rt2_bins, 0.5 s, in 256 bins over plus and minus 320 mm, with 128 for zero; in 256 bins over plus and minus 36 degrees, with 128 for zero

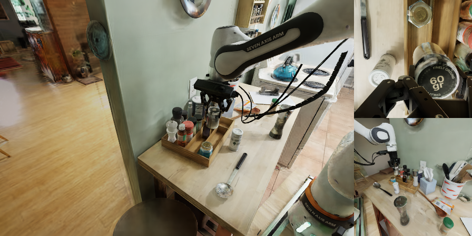R 456 54 210, 0 -1 -100, 94 35 0, 55. Camera 37 566 629, 66 -49 -57, -59 -81 0

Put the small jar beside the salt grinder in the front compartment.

0 128 127 128 128 128 127 213
